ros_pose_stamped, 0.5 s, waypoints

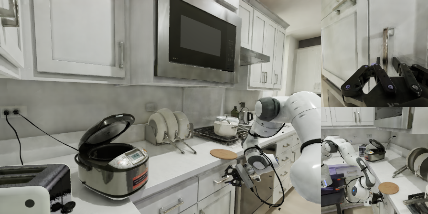R 549 -398 -150, 75 24 -61, 63 0 78, 33. Camera -2 572 431, 80 -60 -8, -60 -80 1
pose: {position: {x: 0.5490, y: -0.3980, z: -0.1501}, orientation: {x: 0.598, y: 0.670, z: 0.378, w: 0.224}}
gripper: {position: 0.0333}

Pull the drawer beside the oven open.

pose: {position: {x: 0.5490, y: -0.3965, z: -0.1488}, orientation: {x: 0.600, y: 0.668, z: 0.380, w: 0.223}}
gripper: {position: 0.0000}
